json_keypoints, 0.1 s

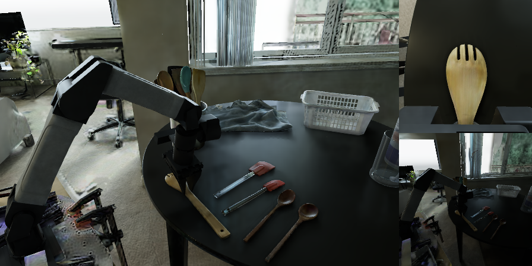R 393 -82 17, 1 25 -97, 99 -16 -2, 19. Camera 25 -575 518, 58 68 -46, 76 -65 -2
{"arm": {"points": [390.9, -111.7, 133.4, 373.4, -78.9, 17.6, 412.0, -85.0, 16.7]}}

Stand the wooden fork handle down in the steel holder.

{"arm": {"points": [391.5, -111.2, 139.3, 381.0, -80.0, 23.2, 407.2, -84.1, 22.7]}}
